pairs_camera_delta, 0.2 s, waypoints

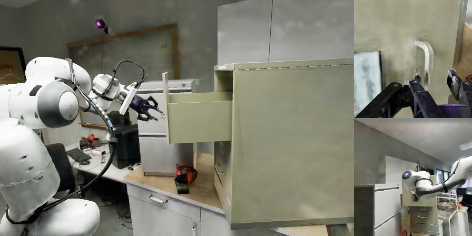R -91 -10 959, 85 50 14, -52 83 20, 42. Camera 752, -5 -97 -24

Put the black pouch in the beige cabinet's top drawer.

position x=-1 y=-2 z=+1 rotation rx=-0.1 ry=+0.1 rz=-0.2 grip=+2
